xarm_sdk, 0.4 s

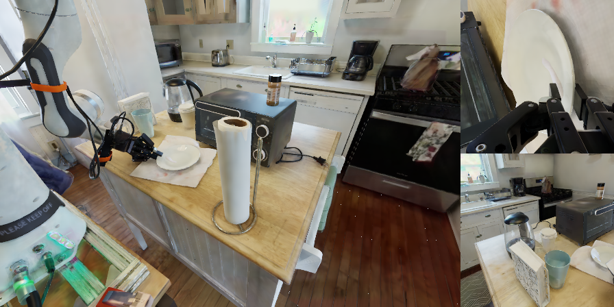R 380 29 27, 46 -72 -52, -27 44 -86, 19. Camera 8 -539 448, 70 43 -56, 51 -86 -2
arm.set_servo_cartesian([379.7, 29.4, 26.8, -121.1, 0.3, -147.4])
arm.set_gripper_position(187)

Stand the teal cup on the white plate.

arm.set_servo_cartesian([371.7, 46.0, 41.2, -122.6, 0.5, -148.2])
arm.set_gripper_position(185)
